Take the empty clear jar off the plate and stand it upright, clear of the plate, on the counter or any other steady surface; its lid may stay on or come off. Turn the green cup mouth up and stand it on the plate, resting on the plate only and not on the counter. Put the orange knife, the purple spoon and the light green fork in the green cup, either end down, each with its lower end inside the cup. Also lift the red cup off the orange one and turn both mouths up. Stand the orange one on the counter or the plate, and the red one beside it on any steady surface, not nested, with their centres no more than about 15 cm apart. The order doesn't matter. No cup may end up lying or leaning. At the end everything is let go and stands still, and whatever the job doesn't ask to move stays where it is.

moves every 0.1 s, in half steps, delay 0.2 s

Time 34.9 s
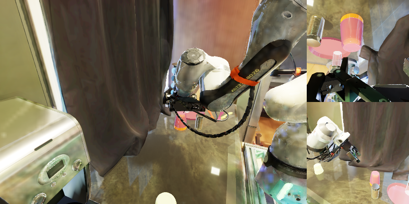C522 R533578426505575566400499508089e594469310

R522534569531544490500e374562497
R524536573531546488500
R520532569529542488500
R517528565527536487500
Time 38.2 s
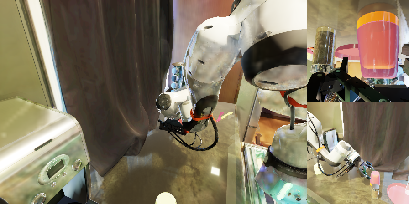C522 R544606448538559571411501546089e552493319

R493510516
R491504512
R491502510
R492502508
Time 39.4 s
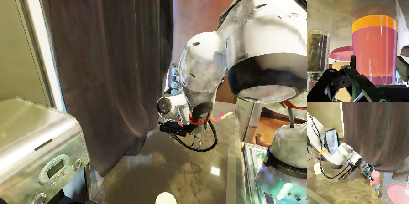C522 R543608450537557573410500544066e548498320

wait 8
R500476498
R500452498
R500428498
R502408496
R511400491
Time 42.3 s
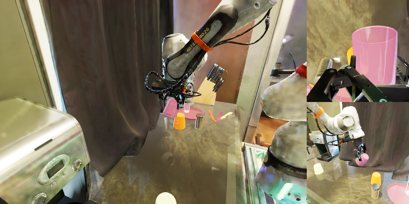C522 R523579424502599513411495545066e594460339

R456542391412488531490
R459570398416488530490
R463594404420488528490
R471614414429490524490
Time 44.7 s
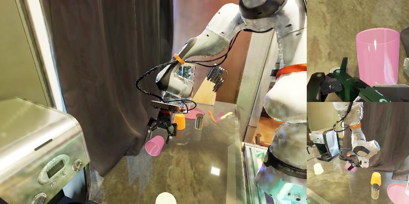C522 R507614397471574439409499542089e592475395

R506500496
R502494500
R500494502
R500490500512500493500
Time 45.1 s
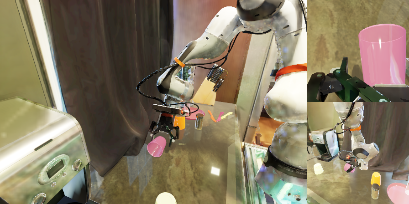C522 R509616395473573438408500540089e591476396

R500486500527500487500
R500484500547500478500
R502482498564502471500
R504482496570504468500
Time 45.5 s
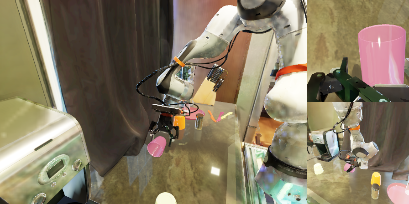C522 R508616396475577441408500539089e590475393

R508482496572506468500
R512486501566506473500
R514490505559508479500
R512494507551508483500
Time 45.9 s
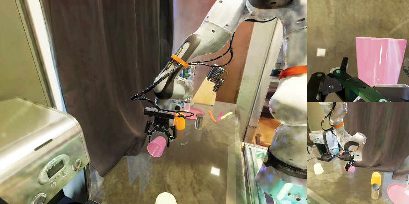C522 R507615394492596472407502536089e586468378

R510496509547508484500
R504496506543508486500
R500496502543508488500
R498498498543506488500
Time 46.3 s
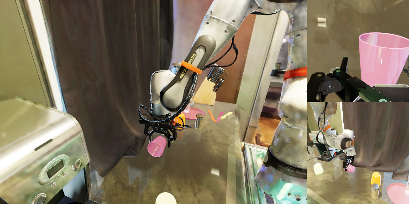C522 R509615395502600497407503537089e583466370

R498498496545506486500
R496500496551506483500
R492502498557506479500
R486508495555506481500
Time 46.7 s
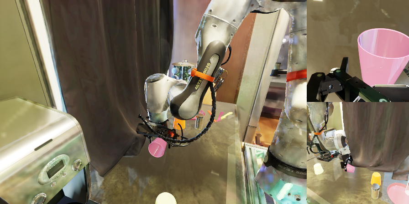C522 R510615395511597521407502538089e580466366

R480518493551504483500
R480522495533504490500
R480524497516504495500
R484522499
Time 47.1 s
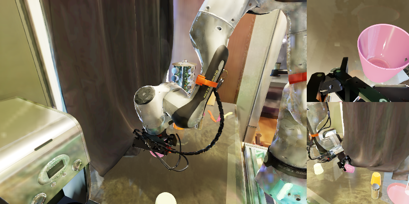C522 R510614395520586547408501539089e576467362

R488518501
R490516497
R490514491
R490514491
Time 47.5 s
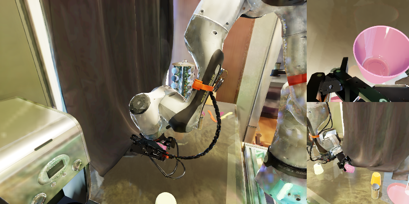C522 R510615396522584549408501540089e573469363

R492512492
R494508492
R496504494
R498500496
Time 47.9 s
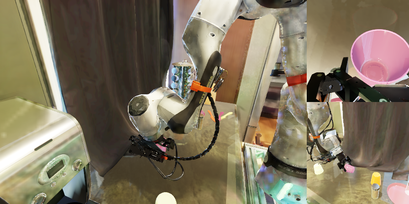C522 R509616395522585549409501541089e571470363

hold
hold
hold
hold
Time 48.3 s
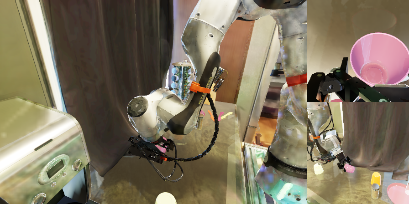C522 R508617395522585548409501540089e571471363

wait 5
R502498500498500500460
R502498500498500500460
R502498500500500500460
R502498498500500500460
R502500498498500500460
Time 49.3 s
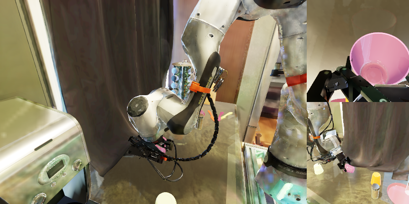C522 R508616395522585548409500541074e571470363

R502500498498500500460
R502500498498500500460
hold
hold
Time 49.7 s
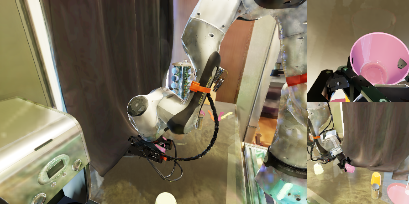C522 R508616395522585548409500541074e571470363

R504500498
R504500498
R502478498490500503490
R502458498477500509490
R511430489467496514490
R521406483461492516490
R536394472461486516490
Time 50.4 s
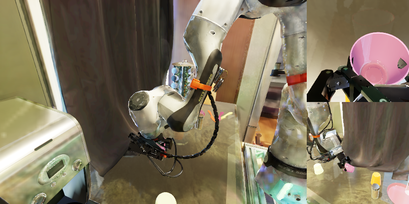C522 R507614394519590540409501541074e577467362

R546392462465484516490
R550400455465482516490
R555410449465482514490
R557424443459478516490
